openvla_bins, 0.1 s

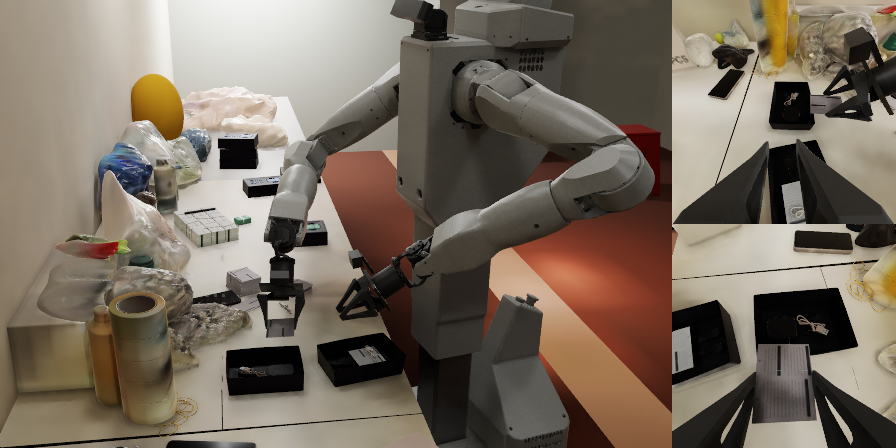R -129 233 1712, 0 95 -33, -100 0 -1, 63. L 16 191 1599, -83 55 4, -17 -33 93, 32. Camera 897, 0 -94 -34

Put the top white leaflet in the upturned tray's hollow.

127 135 119 128 126 128 161 128 128 128 128 128 128 89
